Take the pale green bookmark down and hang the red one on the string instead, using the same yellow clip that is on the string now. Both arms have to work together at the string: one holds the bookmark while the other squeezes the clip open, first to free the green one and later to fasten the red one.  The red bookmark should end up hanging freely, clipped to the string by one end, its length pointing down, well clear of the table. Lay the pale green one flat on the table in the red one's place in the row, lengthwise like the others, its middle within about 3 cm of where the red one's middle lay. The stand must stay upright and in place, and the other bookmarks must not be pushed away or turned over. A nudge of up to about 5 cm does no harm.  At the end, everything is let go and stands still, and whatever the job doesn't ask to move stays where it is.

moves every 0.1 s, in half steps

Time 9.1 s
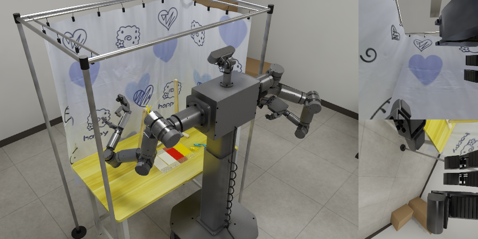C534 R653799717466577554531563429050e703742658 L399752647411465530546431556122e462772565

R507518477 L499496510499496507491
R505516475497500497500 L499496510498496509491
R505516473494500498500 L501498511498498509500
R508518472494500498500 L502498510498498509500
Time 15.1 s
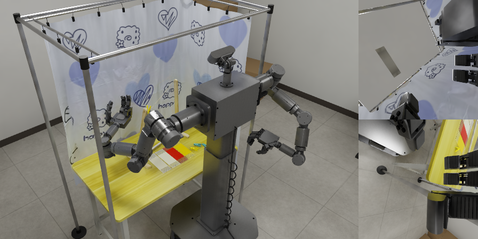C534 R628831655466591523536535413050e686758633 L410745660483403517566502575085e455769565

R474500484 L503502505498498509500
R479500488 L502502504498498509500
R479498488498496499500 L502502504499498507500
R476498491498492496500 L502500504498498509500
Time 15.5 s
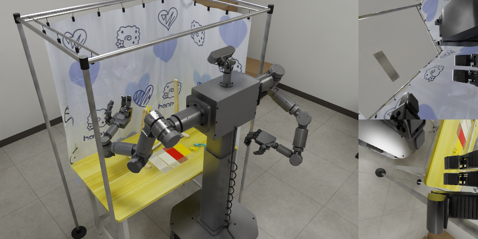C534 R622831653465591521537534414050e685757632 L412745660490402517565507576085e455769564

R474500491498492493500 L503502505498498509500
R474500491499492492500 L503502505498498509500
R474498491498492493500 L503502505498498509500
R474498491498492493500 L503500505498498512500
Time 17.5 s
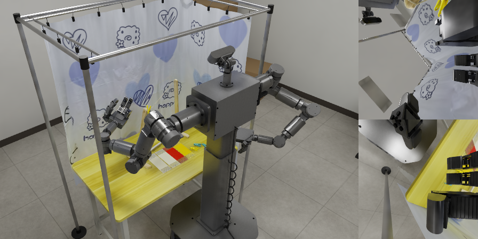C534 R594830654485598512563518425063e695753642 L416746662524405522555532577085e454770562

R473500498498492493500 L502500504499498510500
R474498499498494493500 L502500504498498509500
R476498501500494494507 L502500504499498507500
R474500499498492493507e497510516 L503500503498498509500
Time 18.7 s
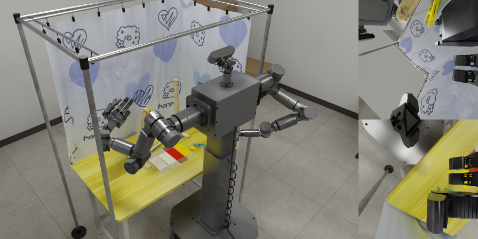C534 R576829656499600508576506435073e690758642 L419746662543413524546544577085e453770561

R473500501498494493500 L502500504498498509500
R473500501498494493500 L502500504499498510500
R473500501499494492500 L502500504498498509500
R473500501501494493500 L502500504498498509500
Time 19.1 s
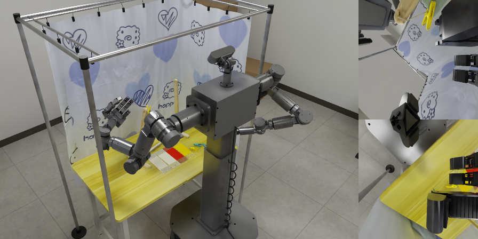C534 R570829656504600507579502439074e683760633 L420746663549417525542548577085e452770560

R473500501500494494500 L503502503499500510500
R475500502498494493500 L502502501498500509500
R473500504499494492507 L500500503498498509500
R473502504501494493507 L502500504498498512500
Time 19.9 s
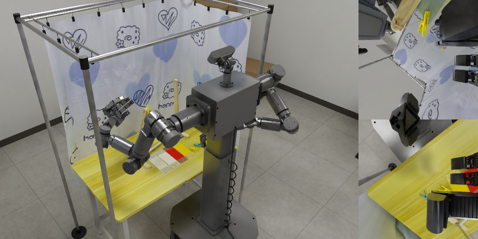C534 R558829658513599507584493447079e663764619 L422746663560425527535555576085e451770559

R472502502501494493500 L502500501498500512500
R475502502500494494500 L502500501498500509500
R475504505500494494506 L502500504498500509500
R475504505500496494506 L502500504499500510500
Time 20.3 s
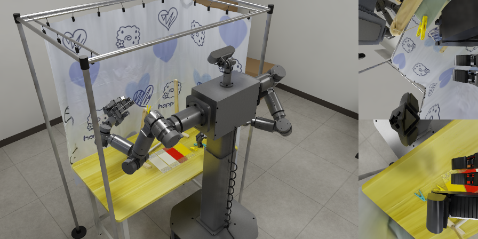C534 R553829659516598507586489450082e654767618 L423747663565429527532558575085e451770559

R472504505500496494500 L500498503499498510500
R472506505500494494500 L500500503498498509500
R475506505501494496500e470514514 L502500504498500509500
R475506505502496494500 L503500503498500509500
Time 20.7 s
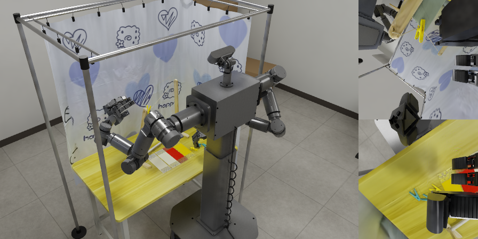C534 R548829661519598507587486453083e646770619 L424747663570434528528561574085e450769558

R474506507501496493500 L502500504498498509500
R475504505500496494500 L502500504498498509500
R476506506e482512519 L500500503498500509500
R476508506e488514521 L500498503499500510500
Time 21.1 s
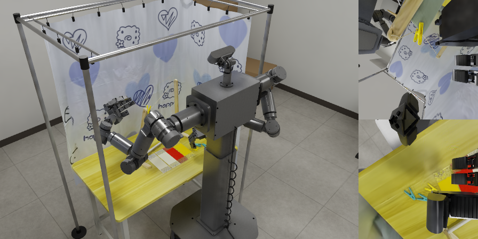C534 R541830662523597507588483455083e638772622 L425747663575440529523564573085e449769558

R475508508 L502498504499500510500
R475508508 L503500503497500510500
R475508508 L502500501497500510500
R474510507 L500498503499500510500
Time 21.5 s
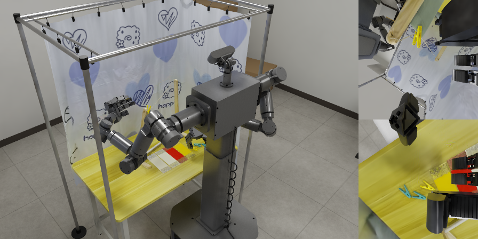C534 R536832664523597508588483455083e634774625 L426746663579446529518566572085e448769557

R474508507 L502498504498498509500
R476506506e489510522 L502500504498498509500
R478508508e492512525 L500500503498500509500
R478512510 L500498503498500509500
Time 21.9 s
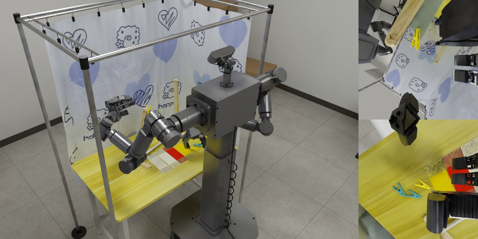C534 R531833666523597507588483455084e631776629 L427746664583452530514569571085e448768557

R477512509 L502498504499500510500
R475512508 L502500504499500510500
R475510508 L500500503498500509500
R475510508 L502498501498500509500
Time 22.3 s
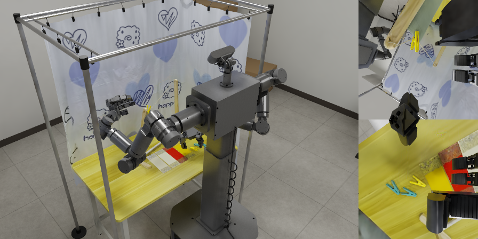C534 R526836668523597508588483455084e627777633 L428746664586458529510570571085e447768557

R475512508e490510528 L503498503498500509500
R477510509e491510529 L502498504498498509500
R478512510 L500498503498498509500
R477512509 L500498503498500512500
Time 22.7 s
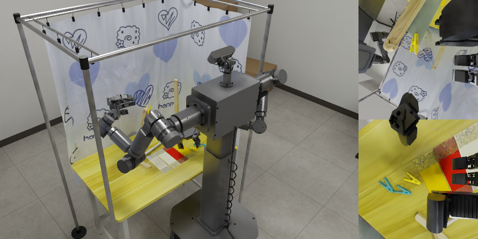C534 R521838670523597508588483455084e623778638 L429746664589465530505572569085e446768556

R476510506 L500500503499500510500
R475510508 L500500503498500509500
R475510508e485504527 L502498504498500509500
R477512509e488506529 L502498504498500509500
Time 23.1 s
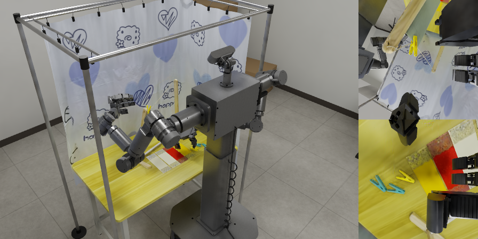C534 R516839672523597506587482455084e620778641 L429746664591471530501573569085e445767556

R478512510 L502498501498500509500
R477510509 L502498501498500512500
R478512508 L500498503498500512500
R478512508 L500498503498500509500
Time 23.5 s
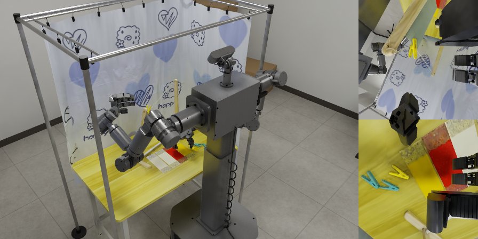C534 R510842675523597508588483455084e615778647 L430746664593479529495574567085e444766556

R479510506 L500498503498500506500
R482508506 L500498503498498506500
R483508504e491502524 L500498503499498507500
R486508504e493502523 L497500503499500507500
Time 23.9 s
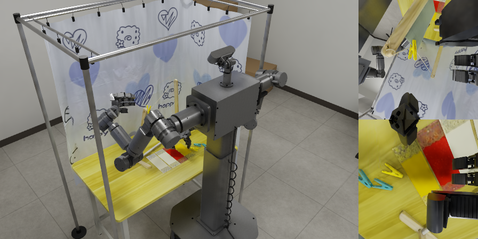C534 R506843676523597506587482455084e612778650 L431746664594484530492575566085e443766556

R489508507 L497500503
R489508504 L500496503499500504500
R490508502
R490506502 L497498503499498504500
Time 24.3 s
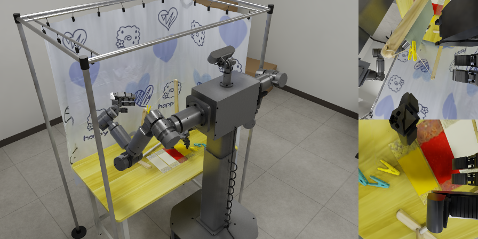C534 R504844677523597507588483455084e610778653 L431746664595487529490575565085e443765556

R492506501
R492504501 L499498502500500503500
R494504500
R496506499 L497498503500500503500
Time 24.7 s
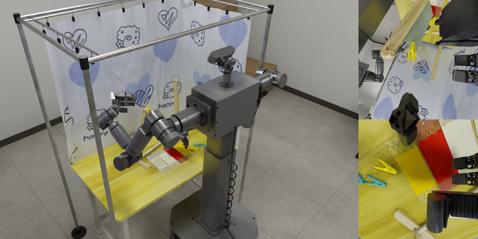C534 R502844678523597507588483455084e608777655 L431746664595489529488575565085e442765556

R496506499
R497504500e501502514 L502498501500500503500
R497504500e501502514
R500506503 L503500500498500509500
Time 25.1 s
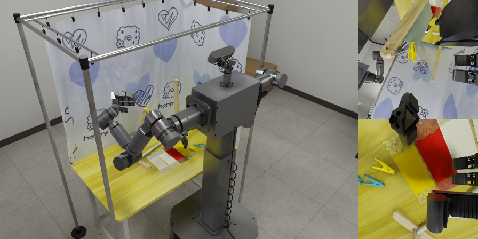C534 R501845678523597506587482455084e608777656 L431746665595490529488575565085e442765556

L503500500496500515500
L504500501496502515500
R501502496 L504500501496502515500
R501502496 L506500500496500515500
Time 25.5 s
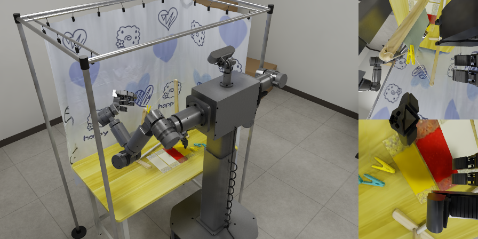C534 R501845678523597507588483455084e608777657 L432746665596502529480575563085e440763556

L504500501498500512500
L504500501497502513500
L504500501494502516500
L504498501496502517500
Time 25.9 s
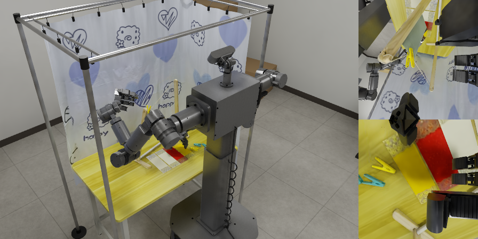C534 R501845678523597507588482455084e608777657 L433746665595512528473575561085e439762557

L506498500496502517500
L504500501495500512500
L503500500498500506500
Re504502508
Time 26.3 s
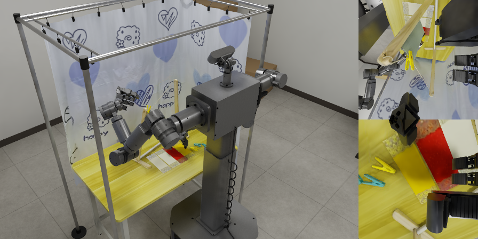C534 R501845678523597507588482455084e608777657 L434746665594519527468574559085e438761558

Re504502508
hold
hold
hold
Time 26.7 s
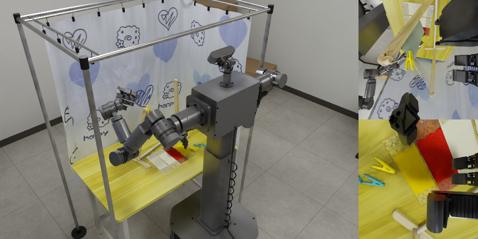C534 R501845678523597508588483455084e608777657 L434746665594519527468574559085e438761558

hold
hold
hold
R503508497 L503498503494500516500
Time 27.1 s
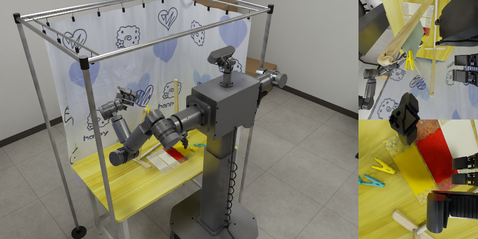C534 R501845678523597507588483455084e608777657 L434746665594520527468574559085e438761558

R504518495 L506498502489502532500
R507522495 L507494501488502537500
R507520495 L506496500488500537500
R504512495 L504496498486500535500
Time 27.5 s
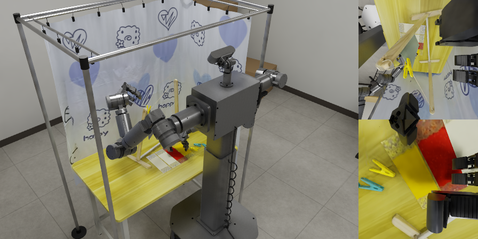C534 R503849677523597507588482455084e609778658 L435746665585548523448568552085e435755561

L506494500484500534500
L500500500500500500500
L500500500500500500500
L501512496495500503500
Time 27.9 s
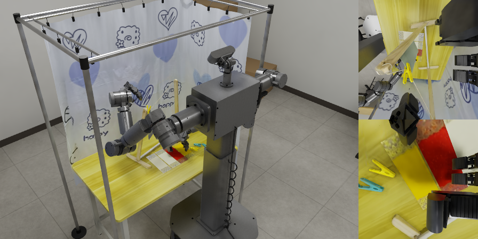C534 R503849677523597507588482455084e609778658 L436747664581555520443566549085e434753563

hold
hold
hold
L503500500495500509496
L504500501493500518500
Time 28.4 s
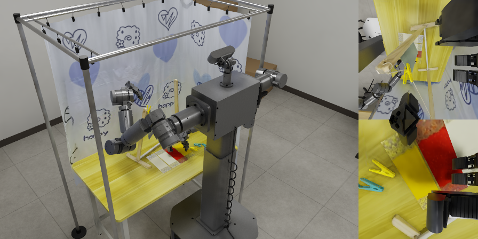C534 R503850677523597507588482455084e609778658 L436747664579557520441565548085e434752564

L503498503494500513500
L503498500494500510500
L503498500491500516500
L502498501495500512500
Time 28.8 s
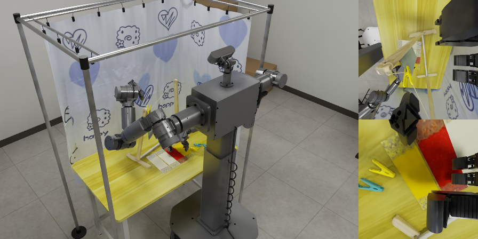C534 R503850677523597507588482455084e609778658 L437747665572567515434560545082e434749567

L503496503495500512494
L504498501491500516494
L503498500495500512500
L503498500495500512500
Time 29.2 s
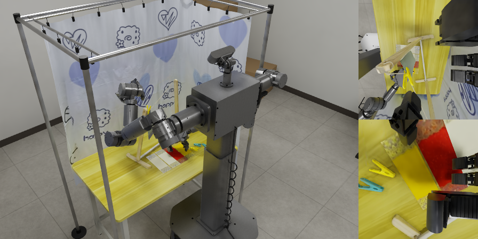C534 R503849677523597507588483455084e609778658 L437746665565575513428556542075e434747570

L504500501493500515500
L504498501494500513500
L504498501496500507494
L506498500496500505494
